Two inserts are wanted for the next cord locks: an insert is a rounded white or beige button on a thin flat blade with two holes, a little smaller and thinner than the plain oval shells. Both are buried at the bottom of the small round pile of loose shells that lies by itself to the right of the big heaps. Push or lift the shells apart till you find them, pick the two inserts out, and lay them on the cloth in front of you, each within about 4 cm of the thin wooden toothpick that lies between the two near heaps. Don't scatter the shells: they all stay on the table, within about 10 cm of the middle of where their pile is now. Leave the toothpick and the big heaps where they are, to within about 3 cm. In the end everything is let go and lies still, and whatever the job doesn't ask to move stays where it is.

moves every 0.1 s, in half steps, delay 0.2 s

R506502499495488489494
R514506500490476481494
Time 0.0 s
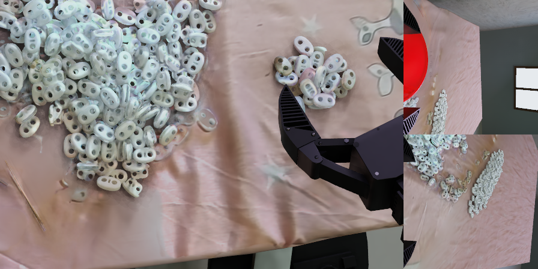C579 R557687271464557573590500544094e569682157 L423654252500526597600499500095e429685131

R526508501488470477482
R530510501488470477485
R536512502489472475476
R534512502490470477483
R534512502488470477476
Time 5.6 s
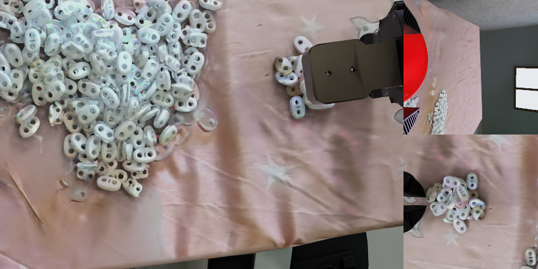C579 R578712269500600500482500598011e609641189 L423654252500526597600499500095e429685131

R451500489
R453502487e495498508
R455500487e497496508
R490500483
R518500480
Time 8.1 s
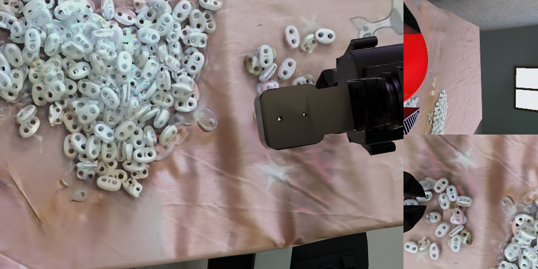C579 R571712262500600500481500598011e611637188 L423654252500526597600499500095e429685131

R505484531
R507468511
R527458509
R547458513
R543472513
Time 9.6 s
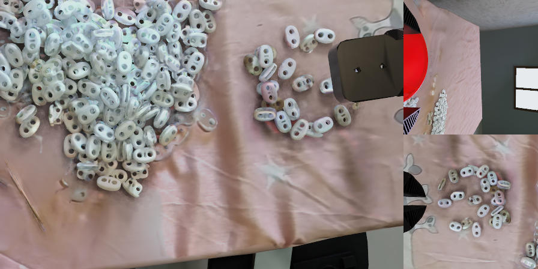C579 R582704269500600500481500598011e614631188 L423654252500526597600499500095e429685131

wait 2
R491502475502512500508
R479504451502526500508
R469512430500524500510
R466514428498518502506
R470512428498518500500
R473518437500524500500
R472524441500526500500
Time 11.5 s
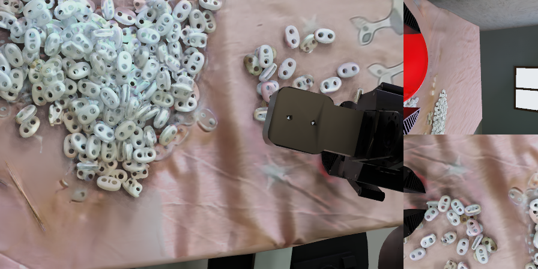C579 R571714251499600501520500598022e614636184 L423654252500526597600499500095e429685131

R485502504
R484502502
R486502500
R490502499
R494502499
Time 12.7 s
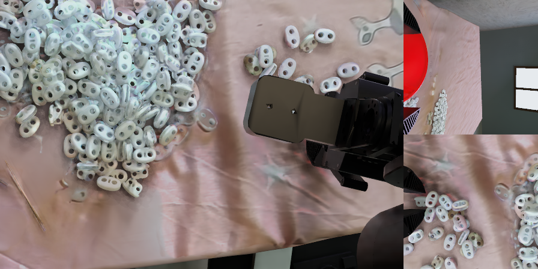C579 R567714253499600501519500598021e612638187 L423654252500526597600499500095e429685131

R500504498500500500489
R500504498500500500493
R500504498498500500495
R500504496498500500495
R500504496500500500495
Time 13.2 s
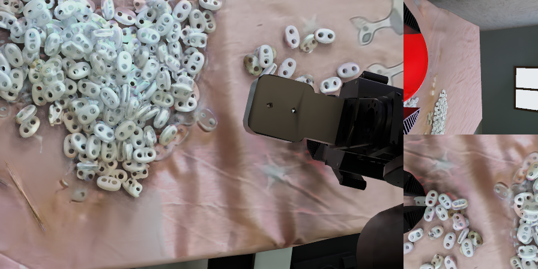C579 R567713253499600501520499598013e612638187 L423654252500526597600499500095e429685131

R500496496
R500486496
R502466498
R502450504
R501464506
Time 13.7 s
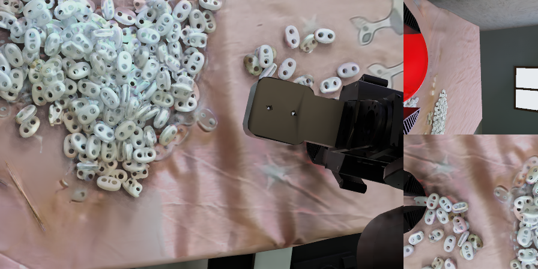C579 R567711252499600499519501598013e612637187 L423654252500526597600499500095e429685131

R500486504
R502496502
R502496502
R502496502
R502496502
R502496502
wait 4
R473494487500488500490
R449490472500478500490
R456494475500482500490
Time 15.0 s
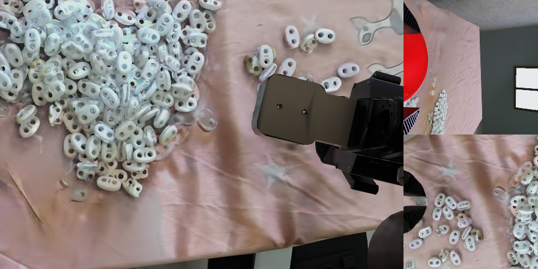C579 R567706252499600501518499598013e613635187 L423654252500526597600499500095e429685131

R455500473498486500490
R445500468498486500504
R430500462500482500490
R454500475500488500495
R453500473500488502500
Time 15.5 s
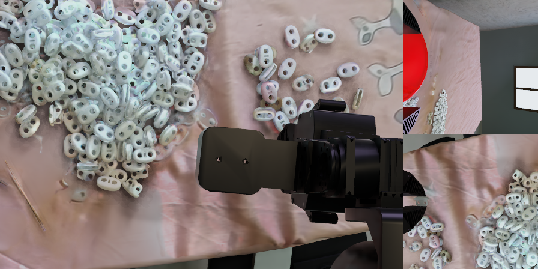C579 R554705245500600501504499600013e610636190 L423654252500526597600499500095e429685131

R445500468500486500500e481496524
R430502458498480500490e474498533
R456500475500486500490
R456502477500488500490
R445502472500486500490
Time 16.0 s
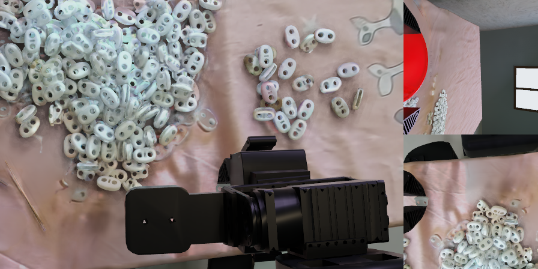C579 R540705237499600501490499600013e605637196 L423654252500526597600499500095e429685131

R428502462498482500490
R454500477498488500490e473494529
R451500487500488500490e468490533
R440498494502486500504
R425502488500482500490
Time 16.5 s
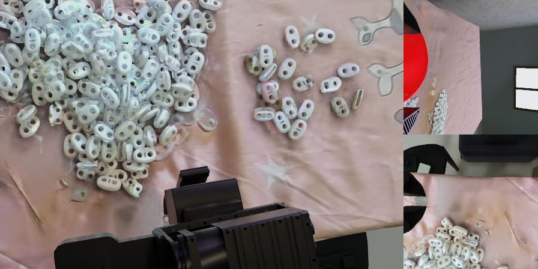C579 R529705232500600500481500598013e598638202 L423654252500526597600499500095e429685131

R454502493500488500500
R457502511500488500490
R447502526500486498490e452490531
R432500533500484500490e442486536
R457498525502490500490
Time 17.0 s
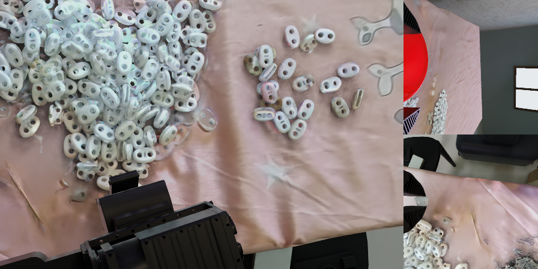C579 R514705232499600500469500595013e588638209 L423654252500526597600499500095e429685131

R467508527500492500490
R465516528500490498490
R463516528500490500490
R471514523500492500490
R482510516500496500504
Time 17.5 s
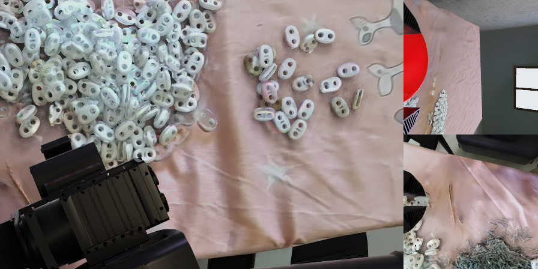C579 R503706239499600501459499591013e578637214 L423654252500526597600499500095e429685131

R487514507e485494506
R491518505498498500490e487496505
R493518505
R496516504
R494518497
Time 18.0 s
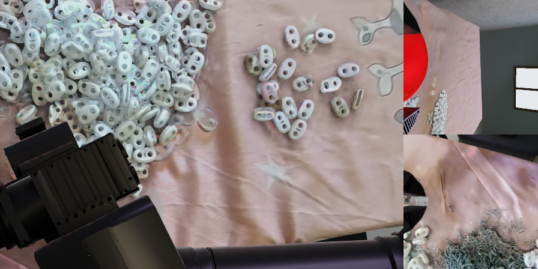C579 R499709243499600501456499590013e574637215 L423654252500526597600499500095e429685131

R496518498
R494518497
R496514498
R496510496
R498506496
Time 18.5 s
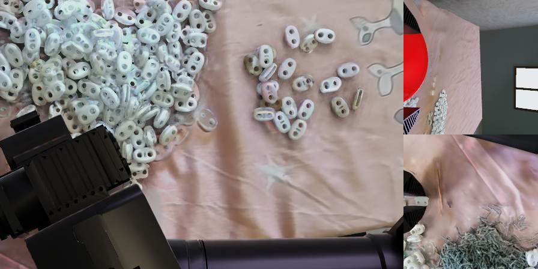C579 R498712244499600501456499590013e573638215 L423654252500526597600499500095e429685131

R499506494
R501506494
R500506496
R498504498
R500502498
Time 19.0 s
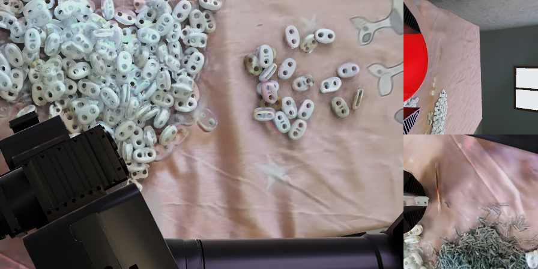C579 R498713243499600501456499590013e573639215 L423654252500526597600499500095e429685131

hold
hold
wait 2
R500500500500502500514
R500500500500500500509
R500500500500500500506
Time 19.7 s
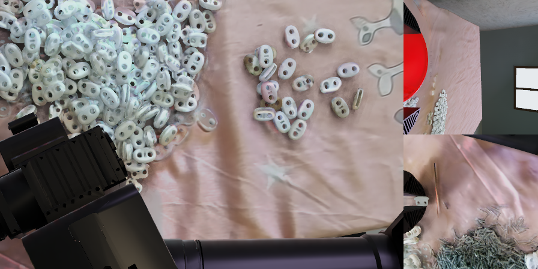C579 R498713243500600500456499590013e573639215 L423654252500526597600499500095e429685131

hold
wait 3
R506470505500498500500
R513442507500494500500
R534440524502494500500
R551454532502494500500
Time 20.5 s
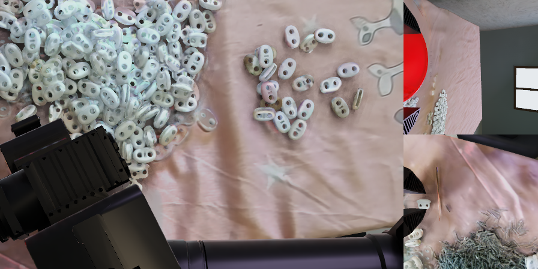C579 R499710243500600499455501589020e574637215 L423654252500526597600499500095e429685131

R561464533
R536474522502498500500
R538486522502496500508
R553494528500494500508
R570494538502498500506
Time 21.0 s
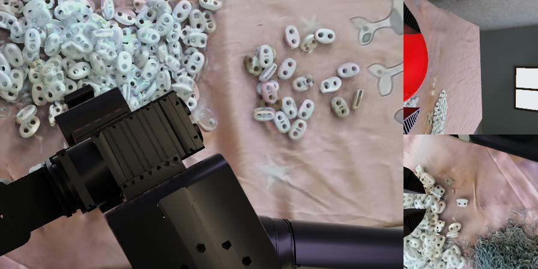C579 R510701248500600500451500587021e584630214 L423654252500526597600499500095e429685131

R545494527
R546496525500498500500
R555496530500496500500
R572496542502498500500
R545496527
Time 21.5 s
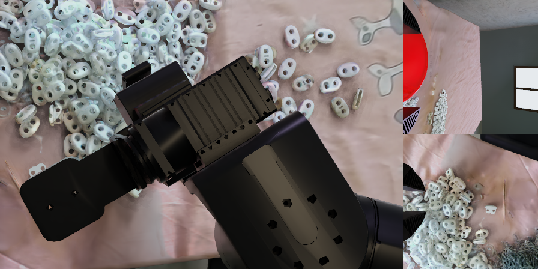C579 R523701254500600500448500585027e593628209 L423654252500526597600499500095e429685131

R547496527
R555496530500496500500
R572496540502496500500
R547496529
R547496527
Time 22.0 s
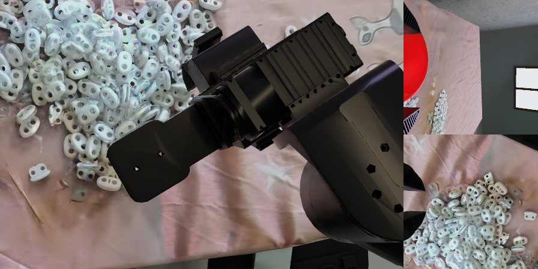C579 R539701262499600500444500583027e601625205 L423654252500526597600499500095e429685131

R555498530500496500500
R572498538
R547496527
R545504527502498500500
R549512528
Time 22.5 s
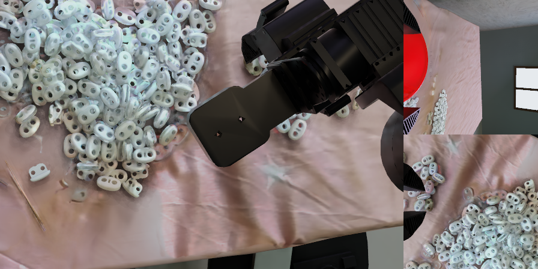C579 R551702268500600500443500582027e604623202 L423654252500526597600499500095e429685131

R557514528500498498500
R546514521
R527508515
R519510512500498500500
R515514510
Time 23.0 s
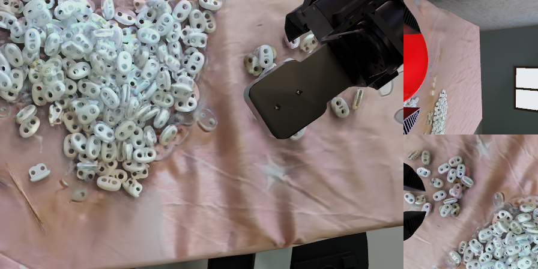C579 R562704274500600500441500581027e605623202 L423654252500526597600499500095e429685131

R517516508
R513514505
R510512505500498500500
R511510505
R511510505500498498500
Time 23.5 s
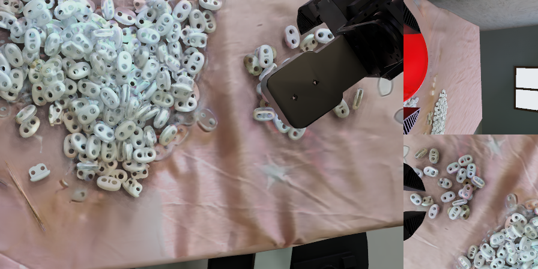C579 R565707276499600500440499580027e604624202 L423654252500526597600499500095e429685131

R510510505
R506508503
R504506500
hold
hold
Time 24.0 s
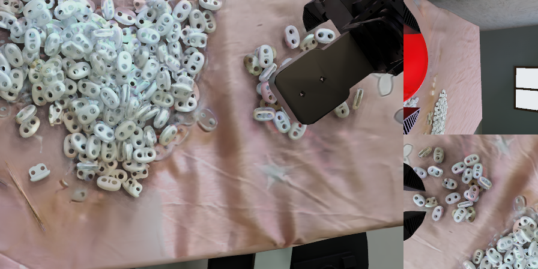C579 R567709277500600501439499579027e604624203 L423654252500526597600499500095e429685131

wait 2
R502508500
R502516498
R502522496
R500522498
R492514497
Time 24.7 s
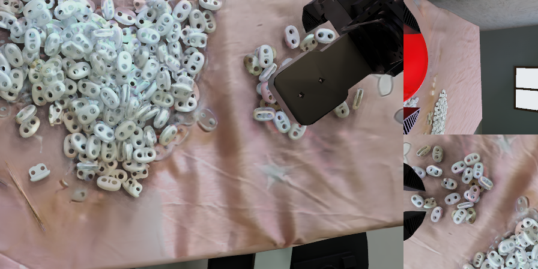C579 R567711277500600501439499579027e603625203 L423654252500526597600499500095e429685131

R483506494
R477502491
R477502491
R487502493500498500490
R497502494500498500490
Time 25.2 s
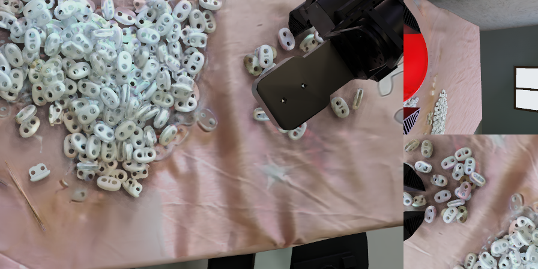C579 R564714276500600501439499579027e603626203 L423654252500526597600499500095e429685131

R501502494500500500482
R502502496500500500486
R502504496500500500491
R502504498498500500495
R502504498498500500495
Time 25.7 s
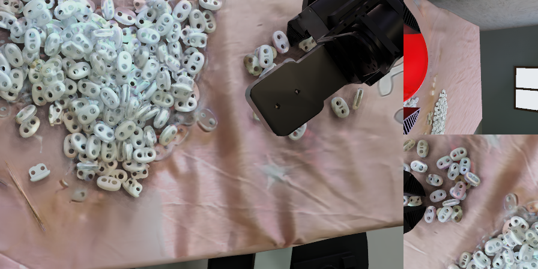C579 R563713275500600501439499579013e603626203 L423654252500526597600499500095e429685131

R502504498500500500495
R502494496
R502486496
R502466498
R500448504
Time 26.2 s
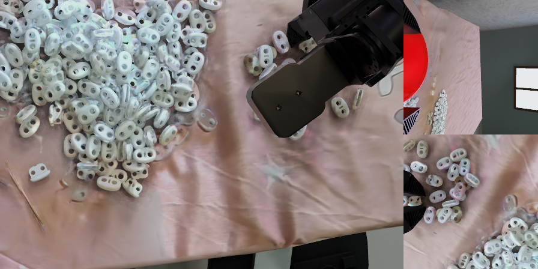C579 R563713274500600501438499579013e603626202 L423654252500526597600499500095e429685131

R499460506
R498484504
hold
hold
hold
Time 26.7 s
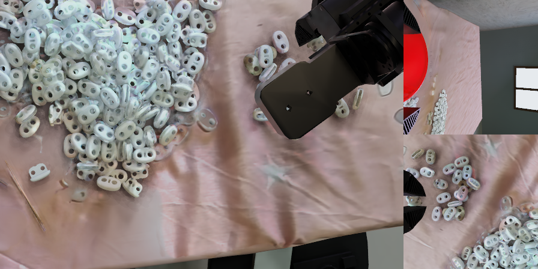C579 R563707274500600501438499579013e605624201 L423654252500526597600499500095e429685131

hold
R482494480
R462490460500498500490
R448492444
R448496442
R452498444498496500490
R452500442
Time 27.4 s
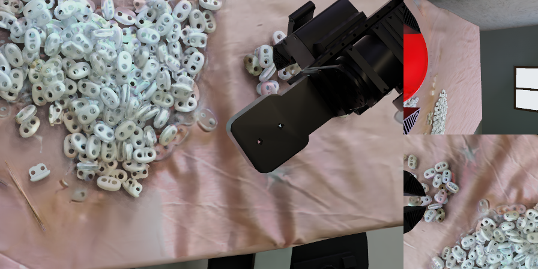C579 R556705267500600501438499579013e607623199 L423654252500526597600499500095e429685131

R452500442500496500490
R452502442
R450502442500496500490
R450502442
R448502442500494500490
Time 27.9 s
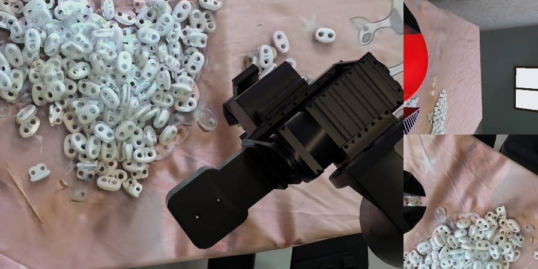C579 R544704253500600501437499577013e608624198 L423654252500526597600499500095e429685131

R448502442e490524503
R448502442e485526506
R446502444498496502490
R443500450
R439502453
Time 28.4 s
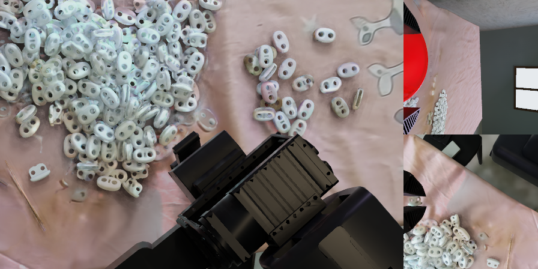C579 R532704240500600501435499576013e606628199 L423654252500526597600499500095e429685131

R439502455500496502490
R433502471
R429502488498496500490
R430502498
R440508514502498500490
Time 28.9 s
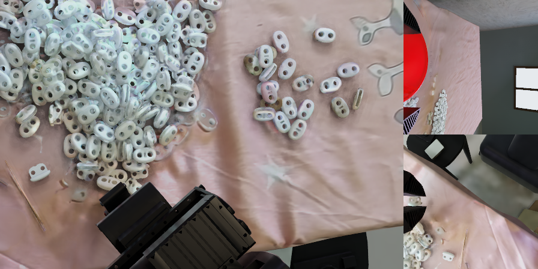C579 R517705230499600500433500575013e597633205 L423654252500526597600499500095e429685131

R451514521
R461514522
R468512519e466492518
R479508512e476488516
R491510511
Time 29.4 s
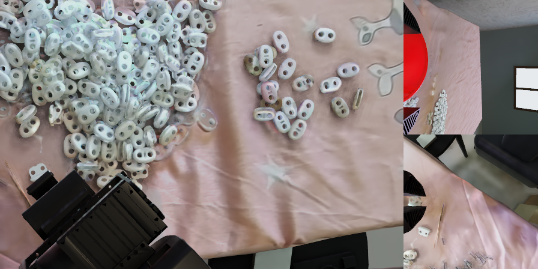C579 R503707233499600500432499574013e584636211 L423654252500526597600499500095e429685131

R493516505
R494516501
R496516500
R496516502
R496516500
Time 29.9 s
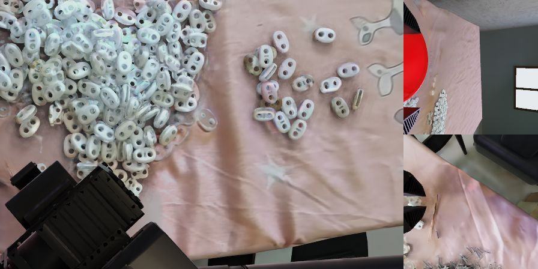C579 R501710235499600501433499574013e581636213 L423654252500526597600499500095e429685131

R494514499
R496510500
R498506500
hold
hold
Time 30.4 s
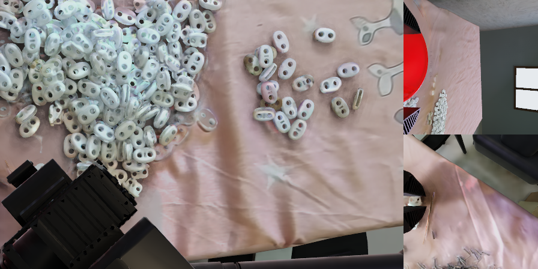C579 R500713235499600500433499574013e580637213 L423654252500526597600499500095e429685131

hold
R498500500500498500514
R498500500500498500509
R500500500500500500507
hold
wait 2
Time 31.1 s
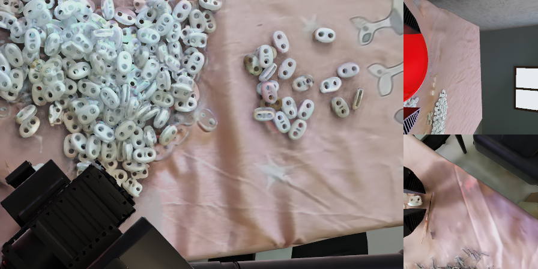C579 R500713235499600500432499573020e580637213 L423654252500526597600499500095e429685131

hold
R500482502
R502462502
R510436505502500500508
R517422506502500500508
R533422512502500500520
R547426515500500502516
R551444516500500502525
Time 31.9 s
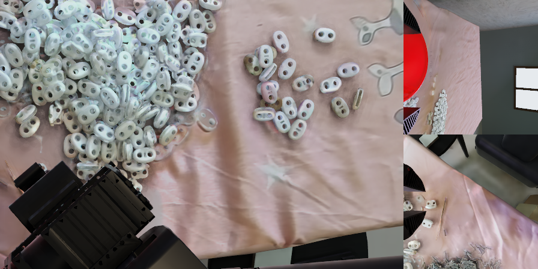C579 R504699235500600500432500573031e584631213 L423654252500526597600499500095e429685131

R545458515502500500518e544454487
R526478505502500500512e523466494
R510490505502500500505
hold
hold
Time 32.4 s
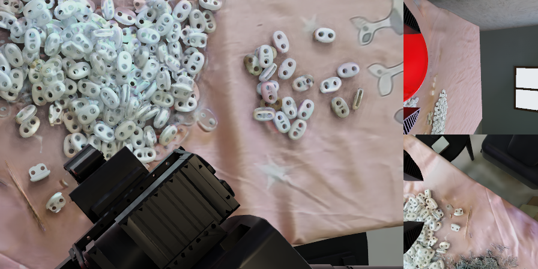C579 R513691237499600501432499573055e593623211 L423654252500526597600499500095e429685131

hold
hold
hold
hold
hold
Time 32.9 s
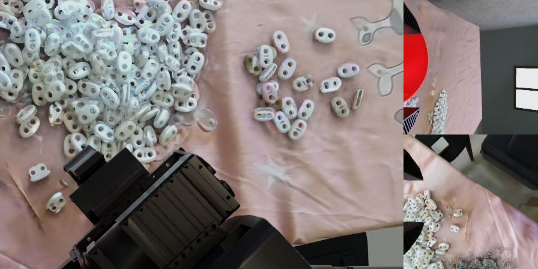C579 R513691237499600500432499573056e593623211 L423654252500526597600499500095e429685131

hold
hold
hold
hold
hold
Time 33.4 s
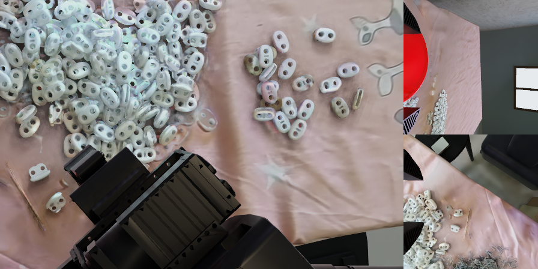C579 R513691237499600500432499573056e593623211 L423654252500526597600499500095e429685131

hold
hold
hold
hold
hold
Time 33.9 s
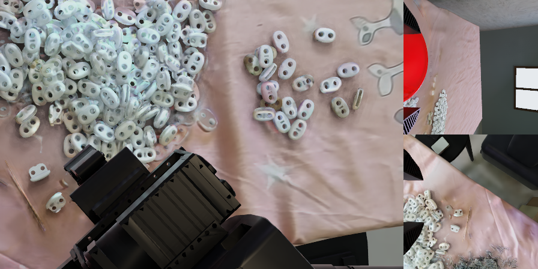C579 R513691237499600500432499573056e593623211 L423654252500526597600499500095e429685131

done
